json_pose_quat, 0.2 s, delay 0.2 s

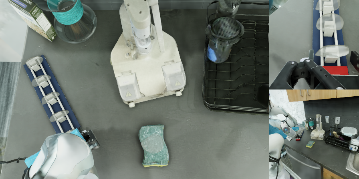R 459 264 40, 63 39 -67, 52 -85 -1, 70. Camera 323 -10 888, 31 11 -95, 3 -99 -10
{"arm": {"position": [0.459, 0.264, 0.040], "rotation": [0.113, -0.880, -0.247, -0.391], "gripper": 0.070}}

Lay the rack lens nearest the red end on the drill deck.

{"arm": {"position": [0.459, 0.265, 0.042], "rotation": [0.111, -0.880, -0.247, -0.391], "gripper": 0.016}}
